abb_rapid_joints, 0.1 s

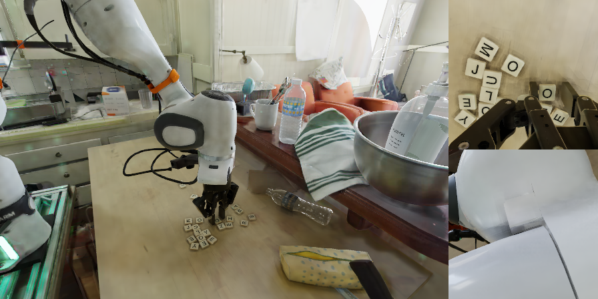R joints -2 19 -16 -134 12 152 49, 491 -162 14, 0 0 -100, 97 24 0, 32. Camera 300 -608 472, 38 81 -45, 91 -42 1
MoveAbsJ [-1.6,19.1,-15.7,-133.7,11.6,152.0,48.7], vmax, fine, tool0;
g_MoveTo 32.1;

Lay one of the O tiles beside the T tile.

MoveAbsJ [-1.5,18.8,-15.8,-134.0,11.5,152.0,48.8], vmax, fine, tool0;
g_MoveTo 28.5;
